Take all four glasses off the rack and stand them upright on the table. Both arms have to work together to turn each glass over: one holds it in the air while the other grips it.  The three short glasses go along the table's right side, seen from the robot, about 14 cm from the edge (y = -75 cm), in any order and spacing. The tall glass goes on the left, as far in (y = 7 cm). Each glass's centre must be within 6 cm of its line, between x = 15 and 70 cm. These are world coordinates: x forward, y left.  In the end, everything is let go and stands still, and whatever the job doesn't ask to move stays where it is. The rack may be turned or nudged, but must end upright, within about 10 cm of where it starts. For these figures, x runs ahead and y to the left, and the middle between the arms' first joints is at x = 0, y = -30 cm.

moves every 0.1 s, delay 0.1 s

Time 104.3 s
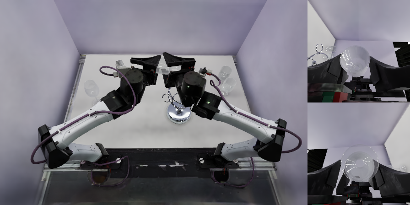C559 R517631378483504598502600496086 L507637376527506596502400505069

R502505495 L499500500
R506502486 L495500500
R511500478 L490500501
R521499468500500497500 L482499502
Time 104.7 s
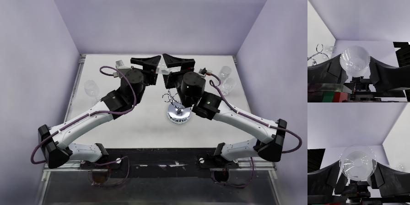C559 R517632377482506598504600495086 L507638376527506596502400506069

R531501465501500494500 L476497501
R548500473502500485500 L479498500500501501490
R560502483503500476500 L486499498500502502490
R568505498504500464500 L511499493501508506490
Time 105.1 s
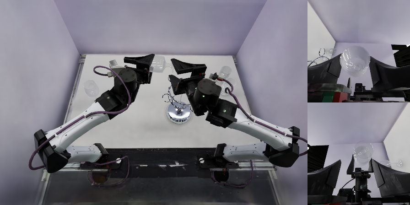C559 R527627366479503598504600498087 L500638378525506597500400506069

R572508508504500456500 L530502490501512510490
R567504515505500452500 L555504485503518516490
R559496515505498452500 L575505482504523520490
R552492516505497452500 L590502476507527522490
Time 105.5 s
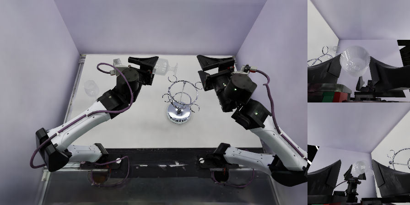C559 R553622369489503599535594501087 L507641377533509594511401506069

R547491517505497453500 L592500473509527522490
R538493515504496456500 L590503471511525521490
R531495513503495461500 L588505471513524521490
R517498509501494469500 L586511472515523521490
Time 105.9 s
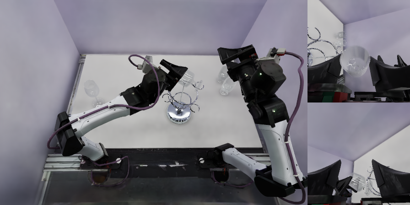C559 R574616373497501600568574501087 L534647371554515583534406496069

R509500507501494477500 L584513473516522520490
R500503505500494485500 L583516474518521519490
R498501502501495490500 L582516474520521517490
R500498502501498494500 L581519475522521516490
